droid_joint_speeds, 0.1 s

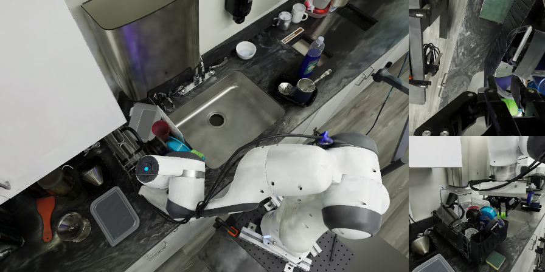R joints 21 -14 10 -141 -15 118 116, 381 165 260, 2 -29 -96, 98 18 -3, 20. Camera 98 344 1251, 31 -33 -89, -74 -67 -1

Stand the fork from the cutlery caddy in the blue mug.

[0.10, 0.28, 0.15, 0.19, -0.15, 0.12, 0.04, 0.76]
